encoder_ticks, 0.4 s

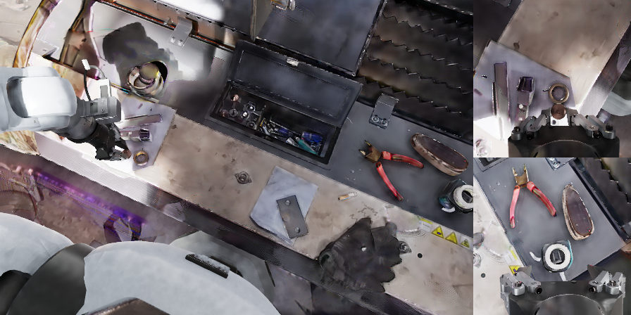R joints -95 -37 34 71 62 -11 -70, 478 -512 127, 13 21 -97, 85 -52 0, 89. L joints 65 51 -5 -136 -79 25 22, 244 319 50, 5 -9 -99, -85 -53 1, 25. Camera 144 -30 773, 27 12 -96, 40 -91 0
970,1631,2436,2856,2748,1922,1249,89,2785,2627,1994,501,1149,2328,2300,25

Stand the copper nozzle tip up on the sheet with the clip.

969,1630,2434,2855,2752,1924,1249,90,2762,2632,2096,544,1117,2303,2292,11
